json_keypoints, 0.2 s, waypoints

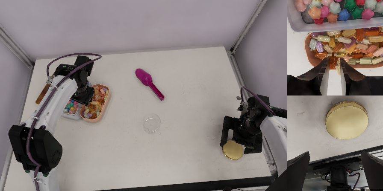R 198 -379 76, -2 0 -100, -40 -92 0, 89. L 438 221 92, 13 31 -94, 91 -41 -1, 19. Camera 71 -19 826, 46 -2 -89, -8 -100 -2
{"right": {"points": [199.7, -378.8, 196.1, 219.5, -328.5, 75.9, 175.8, -428.5, 76.4]}, "left": {"points": [422.8, 183.6, 205.3, 455.6, 213.1, 92.0, 420.2, 229.0, 92.6]}}

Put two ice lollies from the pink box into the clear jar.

{"right": {"points": [199.7, -378.8, 196.2, 219.7, -328.4, 75.9, 175.8, -428.8, 76.5]}, "left": {"points": [418.2, 177.2, 216.8, 445.1, 208.7, 103.7, 427.3, 217.8, 103.8]}}
